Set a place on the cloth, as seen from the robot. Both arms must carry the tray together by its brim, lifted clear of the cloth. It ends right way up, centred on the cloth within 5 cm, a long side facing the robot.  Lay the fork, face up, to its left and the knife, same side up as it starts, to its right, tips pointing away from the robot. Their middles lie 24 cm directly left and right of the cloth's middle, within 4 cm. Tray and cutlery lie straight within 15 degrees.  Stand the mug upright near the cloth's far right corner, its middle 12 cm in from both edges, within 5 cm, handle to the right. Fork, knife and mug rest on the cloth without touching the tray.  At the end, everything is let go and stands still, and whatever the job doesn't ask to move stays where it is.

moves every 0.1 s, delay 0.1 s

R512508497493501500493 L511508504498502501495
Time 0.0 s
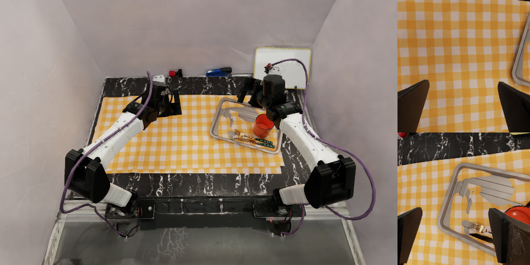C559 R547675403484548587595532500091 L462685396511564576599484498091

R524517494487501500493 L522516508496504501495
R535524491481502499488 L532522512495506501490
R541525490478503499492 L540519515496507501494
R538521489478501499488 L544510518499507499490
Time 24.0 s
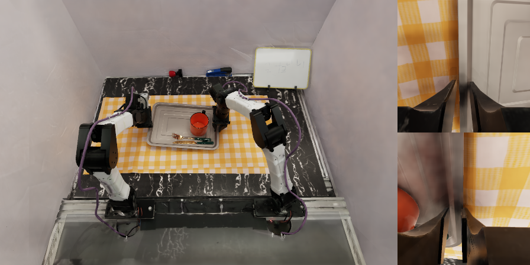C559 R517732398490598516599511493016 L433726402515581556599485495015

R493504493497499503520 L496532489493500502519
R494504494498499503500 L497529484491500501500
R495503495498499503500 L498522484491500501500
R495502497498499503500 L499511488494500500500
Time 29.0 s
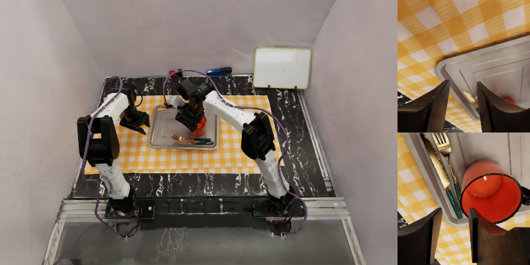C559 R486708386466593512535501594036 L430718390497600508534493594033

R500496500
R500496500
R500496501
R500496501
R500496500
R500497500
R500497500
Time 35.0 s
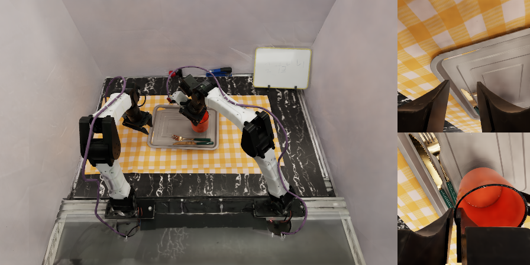C559 R490706391467593514543501590005 L435718390497600509534493594033

R536494519500525500496 L538508493498492498500
R535495517500525500496 L538509492498491498500
R535498518500526500496 L538511491497491498500
R537500518499526500496 L538512491497491498500
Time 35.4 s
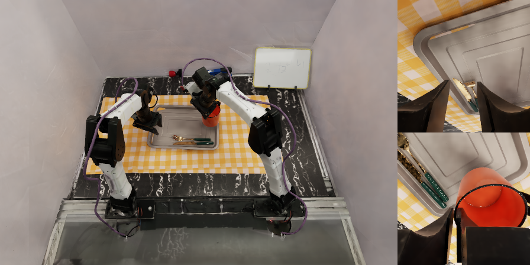C559 R501704398471593522561501579005 L446719389498600509531492595033

R538501519499526500496 L538512491497491498500
R539502520500526500496 L538511492498491498500
R539503519500526499496 L538510493498492497500
R539504518500526499496 L538509494498492497500
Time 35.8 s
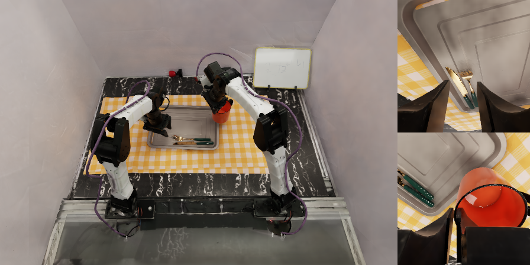C559 R512703405476593527578502563005 L457721387499600507527493596033

R539504519500526499496 L538508495498491497500
R540505520500526499496 L540507496499491497500
R540507521500526499496 L541505496499491497500
R540509522500526499496 L541505496499492497500
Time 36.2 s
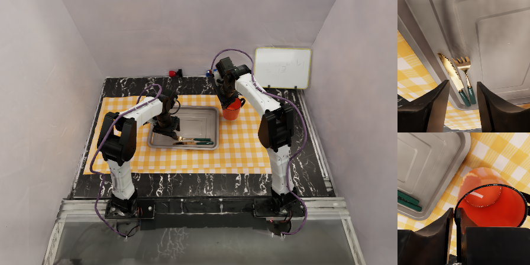C559 R523703411482593531589501546005 L466723386500600506523494597033

R540510523500526499496 L540505496499492497500
R537512523500525499496 L537506495499492497500
R533513522499523499496 L533505495499492497500
R527517519498520498496 L528504496499493497500
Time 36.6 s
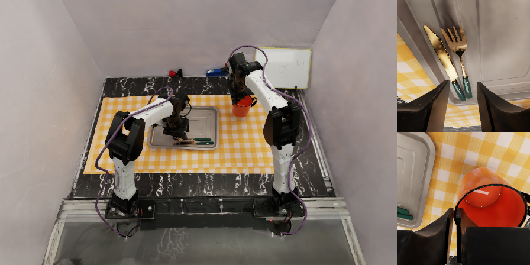C559 R537702418490592537597502523005 L479725385501600506518494598033

R517521512497514498496 L520503497499494498500
R514523506495512498496 L517502497499495498500
R513522504495510498496 L515502497499495498500
R513521505495510498496 L516502496499496499500
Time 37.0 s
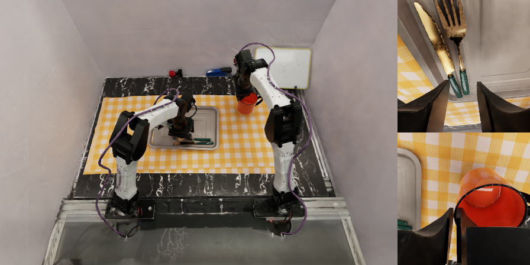C559 R542702422494592539599502511005 L484726385502600506514494599033

R515520506496510498496 L515503495498497499500
R514520505496510497496 L514503495498497499500
R513519503495509497496 L512503494498497499500
R512519504496509497496 L511503494498497499500
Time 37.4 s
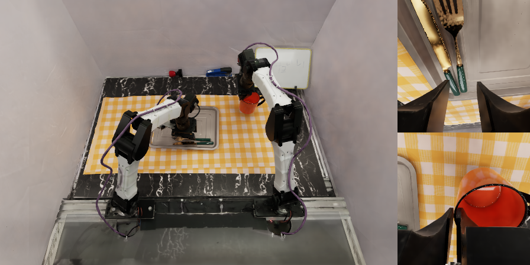C559 R545703424495592539600503505005 L487726385503600506513493599033

R512520504495509498496 L512502493498497499500
R510520501495508497496 L510502494
R508519500495506497496 L508502494
R506519499495505497496 L506502494
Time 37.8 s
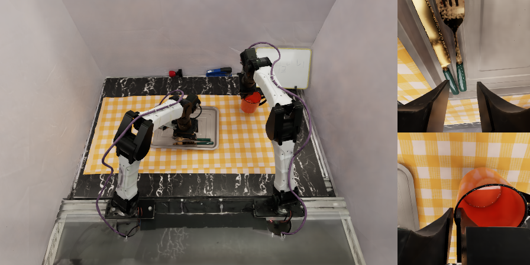C559 R547703426497592539600503501005 L489726385503600506511493599033

R504519498495504497496 L505502495
R504518499496504498496 L505502495
R504519498495504498496 L505501495
R503517498496504498496 L503501496
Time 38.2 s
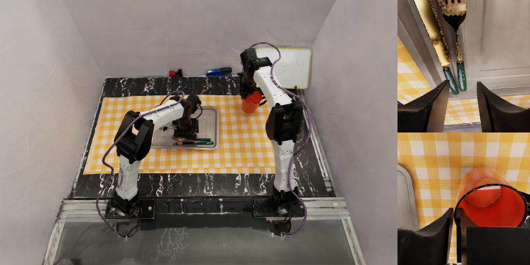C559 R548703426498592539600502500005 L489727385503600506510494599033

R503514498497503498496 L501500497
R502507498
R501501498
R500501498
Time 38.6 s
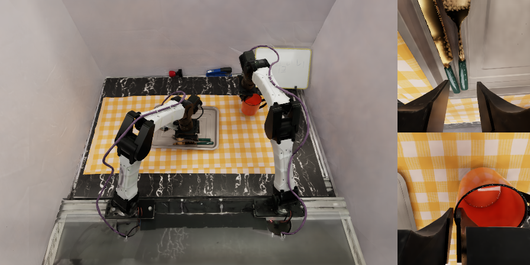C559 R548707426501593536600501497005 L490727384504600505510494599033

R500501498
R500501498
R500501498
hold
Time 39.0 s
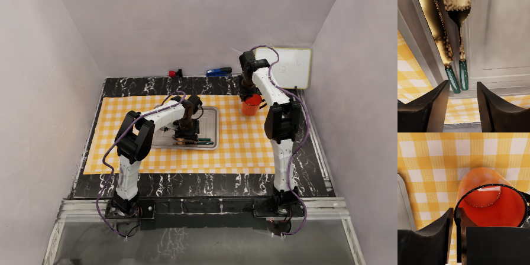C559 R549708426501593536600500496005 L490727384504600505510495599033

R499498499
R499497500
R499496501
R499496501
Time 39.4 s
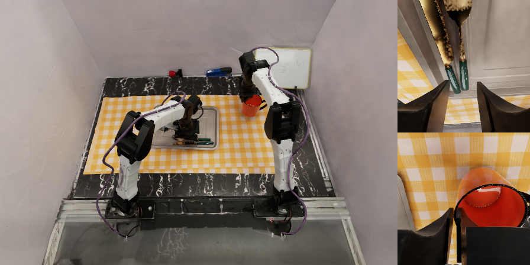C559 R549709425501594535600500496005 L490727384503600505510495599033

R499496501
R499501501 L501501502500500500491
R499506501 L502502503500500500491
R499509501 L502506503499500501492
R498507502 L502510503498500502500
R498501504503499501496 L502514503497500502500
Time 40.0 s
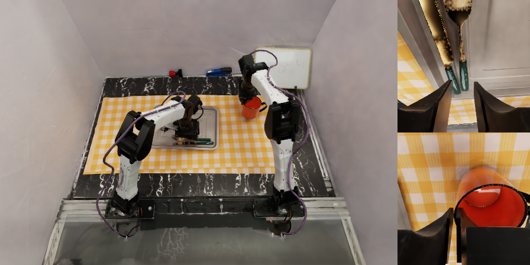C559 R549713424502594533600499496005 L490728384503600504510495599025

R498498505504499501496 L501515502497500502500
R498495504503499501496 L501510501
R498495503503499501496 L501508501
R498496502 L502506502499500501500
